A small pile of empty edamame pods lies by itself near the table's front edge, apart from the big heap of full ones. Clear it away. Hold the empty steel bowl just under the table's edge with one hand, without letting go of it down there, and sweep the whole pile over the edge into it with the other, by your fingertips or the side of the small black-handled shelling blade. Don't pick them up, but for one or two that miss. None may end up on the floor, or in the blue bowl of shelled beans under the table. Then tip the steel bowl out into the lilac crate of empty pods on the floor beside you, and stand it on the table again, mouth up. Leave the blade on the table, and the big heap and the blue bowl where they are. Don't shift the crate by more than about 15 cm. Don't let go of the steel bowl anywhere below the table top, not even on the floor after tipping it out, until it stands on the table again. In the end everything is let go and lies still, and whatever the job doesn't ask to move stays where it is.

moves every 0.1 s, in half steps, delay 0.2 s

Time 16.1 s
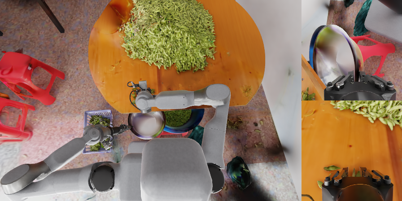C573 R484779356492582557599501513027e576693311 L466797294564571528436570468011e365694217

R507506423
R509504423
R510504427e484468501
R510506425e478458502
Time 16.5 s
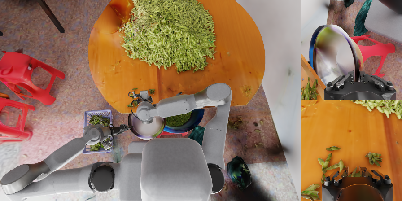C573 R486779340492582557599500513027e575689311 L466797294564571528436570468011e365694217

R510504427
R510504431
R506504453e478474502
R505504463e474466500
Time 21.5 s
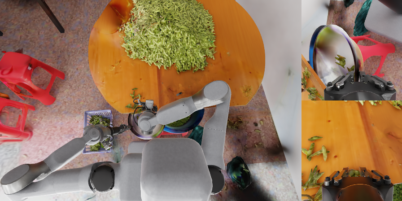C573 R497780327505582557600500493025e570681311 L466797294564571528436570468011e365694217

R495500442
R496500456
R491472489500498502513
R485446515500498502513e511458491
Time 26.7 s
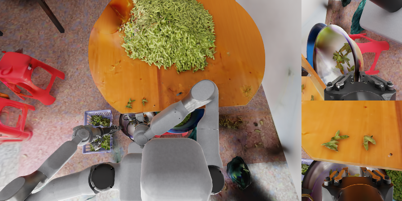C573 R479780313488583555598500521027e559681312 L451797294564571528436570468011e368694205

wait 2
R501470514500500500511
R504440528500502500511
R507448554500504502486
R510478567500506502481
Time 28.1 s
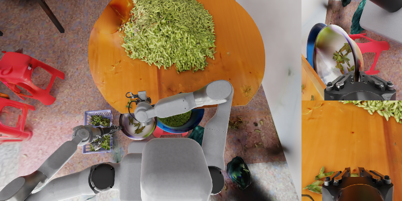C573 R485772343493583556599500513017e572678310 L451797294564571528436570468011e368694205

R504546474e493536507
R503518444e494522505
R495504424
R495502422
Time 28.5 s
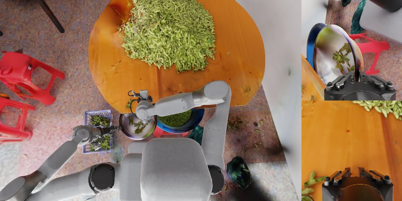C573 R486779342495582556599499511017e572682311 L451797294564571528436570468011e368694205

R497500422
R497500424
R497500424e464484503
R499500424e458480504
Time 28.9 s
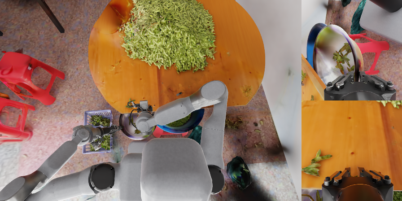C573 R486780326495583556599499511017e568683312 L451797294564571528436570468011e368694205

R502500432
R494472472500498500522
R483440510500498500522
R466448543502496502496
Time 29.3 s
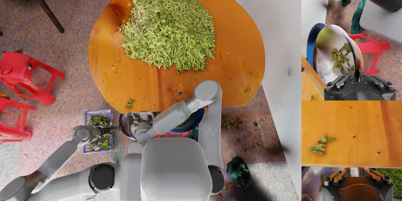C573 R486778313494583556599499512022e562680312 L451797294564571528436570468011e368694205

R455478558500494502487
R457494562500494502489
R455494564500494502500e496500500
R455496562500494502500
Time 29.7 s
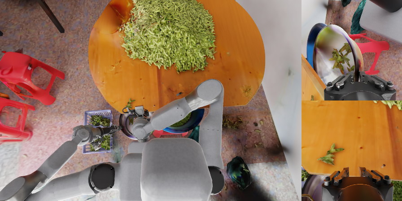C573 R479772321492583556599499516023e563677311 L451797294564571528436570468011e368694205

R453496562500494502500
R453498562500492500500
R453498562500494500500
R455498562500494502500e491534507
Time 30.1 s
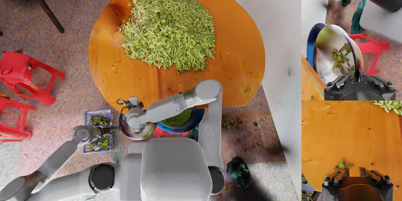C573 R470772333488583555597499523022e561678312 L451797294564571528436570468011e368694205

R461506556500494502500e495546506
R466520549498496502500
R480536522
R494550501
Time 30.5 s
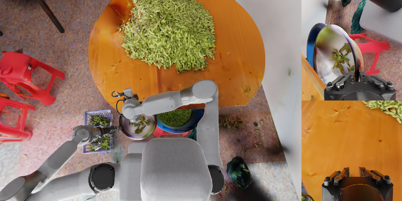C573 R461773345484583554596500529022e558684313 L451797294564571528436570468011e368694205

R505538461e498536502
R507512437e500524502
R501500422
R501498424
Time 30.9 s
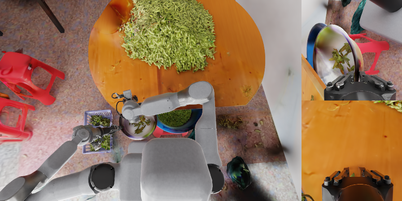C573 R462780340485583554596499528022e556689313 L451797294564571528436570468011e368694205

R503500421
R504500427
R500500452
R501500462e482482500
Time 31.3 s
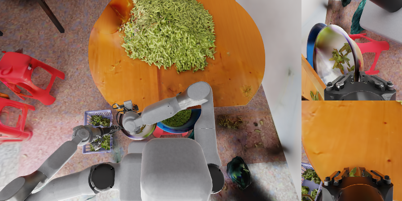C573 R463780325485582554596500528022e555690313 L451797294564571528436570468011e368694205

R503500466e484486499
R503500466
R504500472
R498500476
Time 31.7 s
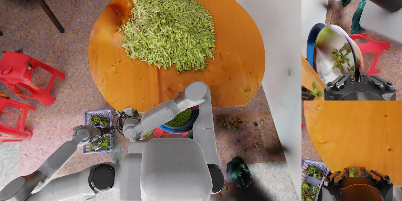C573 R464780319485583554596499528022e552689313 L451797294564571528436570468011e368694205

R496500478
R498500482
R498498482
R499498484
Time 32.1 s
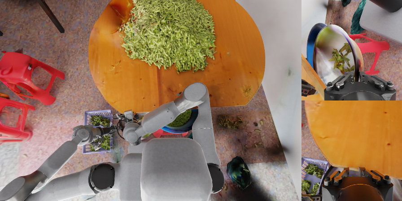C573 R464780315485583554596499528022e552694313 L451797294564571528436570468011e368694205

R499500484
R497500490
R497498494
hold
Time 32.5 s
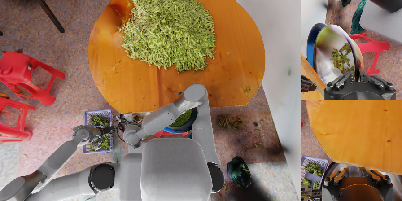C573 R464780312484583554596500528022e552697313 L451797294564571528436570468011e368694205

hold
hold
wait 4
R516484505500498500519 L484510477500482500490
R533468507500494500519 L468520457500466500490
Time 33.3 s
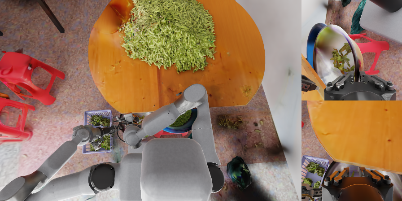C573 R464780312484583554596500528022e554696313 L451797294564571528436570468011e369693201

R541460510500494500514e548424498 L464530437498460498490
R543460506500494500500e546410494 L469528440498460496490
R548464516504494500500 L470536450495462492490
R552474516 L471544462493462489490e535514441
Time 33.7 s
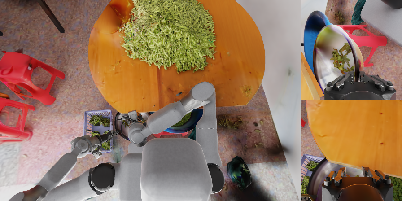C573 R471772313482583553595500532040e562689313 L443802285555571545447571453011e374692188

R552482518500496500500e563444482 L466554477491464485490e523530462
R552482520e562438477 L465556491492462483490
R556482525502498498500 L466558501492466481490
R554488521502498500500 L470562503490468479490
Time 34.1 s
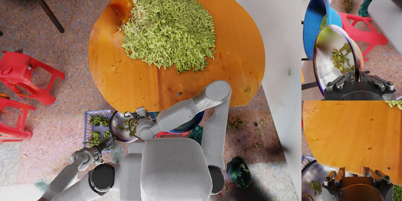C573 R481768317480582553594500535040e575679309 L437811280549568555469573438011e379696179

R554488521500496500500 L469564511490470477490
R554488521e567468464 L471566515490470477490
R552486524502498500500e563468462 L471566517490472477490
R554488521 L473564516490472475490
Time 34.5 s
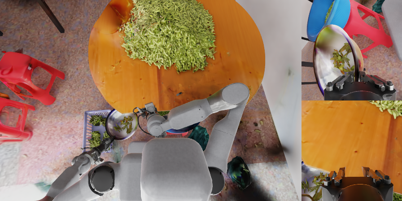C573 R491765322479582553593500537040e589673303 L431824282546564561497570429011e379705180

R554488521 L472564519492470475490
R552488522500498500500 L472566519490470477490
R552486524 L473566516490470477490
R554488523500498500500 L473564518492470475490
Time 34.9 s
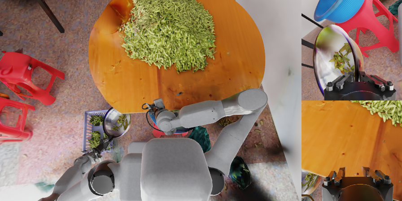C573 R501762326478582554593500538040e600670296 L426834285544561566522564427011e381717181

R552486524502498502500 L473566516490470475490
R554488523502498502500 L471566517490472477490
R552488522 L473562518492472477490
R552488522500498500500 L473564518492470475490
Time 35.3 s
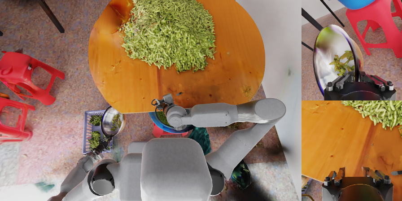C573 R511760331477581554592500540040e614670286 L421847288540558571548553430011e387730181

R552486524 L473560518492470475490e526556520
R555486527500500500500 L474556520492472475490e526552522
R555486527500498500500 L478546522494472474490
R555486527 L478538524496470474490
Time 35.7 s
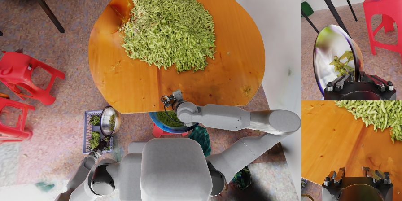C573 R523757336475581553591500542040e625672273 L414861292533556576573535442011e394743183

R534492519 L480528526498472474490
R511498509 L483522530498472474490
Re496480496 L483512534500472472490
Re496476496 L483506534502472472490
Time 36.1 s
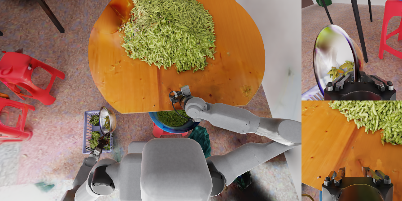C573 R529755339475581553590500543040e630673266 L410867297526553581589518459011e400752186

L481504534504472474490
L481504532504472474490
L479502530504472474490
L478502528504472474490
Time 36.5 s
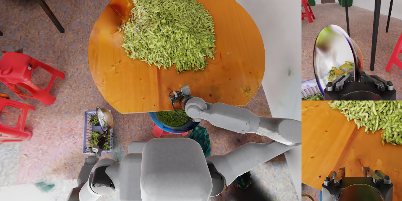C573 R529755339475581553590500543040e629671266 L406868302520548586597502477011e405757188

Re495480494 L478500524506474471490e543532508
Re496478496 L476500522508474471490e545532508
L468498519508470473490
L467498515508472473490
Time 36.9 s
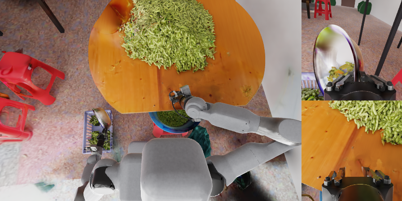C573 R530755339475581553590500543040e629669266 L401869307510541591598479499011e413763190

L471496511510474473490
L469496509512474473490
Re496480496 L470494507512474473490
Re496480496 L470494503512474475490
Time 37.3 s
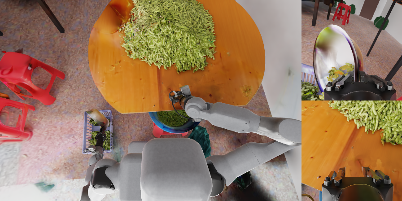C573 R530755339475581553590500543040e628668266 L395869309500536593591462515011e419767192

L472492498514474475490
L473492494516474475490
L473492490518474474490
L475494488518474474490
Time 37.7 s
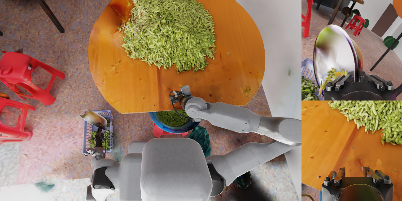C573 R530755339475581553590500543040e628666266 L389868309487529595578444528011e425771194

Re496482496 L479496486518474476490
Re496482496 L483498485516478479490
L489500491511486485490e503506512
L491498493511490489490e497504510
